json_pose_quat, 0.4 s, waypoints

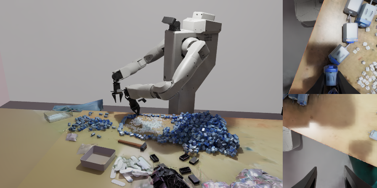R 523 -147 91, 2 29 -96, 100 -5 0, 39. L 398 -5 17, -34 3 -94, 8 100 0, 19. Camera 1007 1761 871, -32 -88 -34, -94 34 0
{"right": {"position": [0.523, -0.147, 0.091], "rotation": [0.099, -0.718, -0.681, -0.105], "gripper": 0.039}, "left": {"position": [0.398, -0.005, 0.017], "rotation": [0.171, -0.041, -0.984, -0.009], "gripper": 0.019}}

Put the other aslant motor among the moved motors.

{"right": {"position": [0.477, -0.167, 0.101], "rotation": [0.097, -0.656, -0.743, -0.087], "gripper": 0.040}, "left": {"rotation": [0.172, -0.041, -0.984, -0.009], "gripper": 0.011}}
